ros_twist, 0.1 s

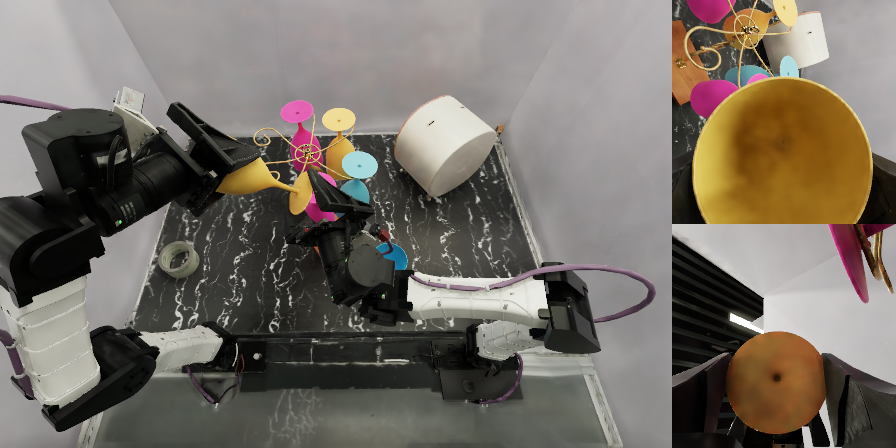R 204 76 413, 96 26 14, -5 62 -78, 74. L 193 167 488, 83 -38 -40, 7 -64 77, 79. Camera -125 10 852, 51 2 -86, 0 -100 -3

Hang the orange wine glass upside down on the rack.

right_twist: {linear: {x: 0.001, y: -0.024, z: -0.001}, angular: {x: -0.51, y: -0.07, z: 0.14}}
right_gripper: {position: 0.056}
left_twist: {linear: {x: 0.013, y: -0.022, z: 0.043}, angular: {x: -0.56, y: -0.19, z: 0.09}}
left_gripper: {position: 0.073}
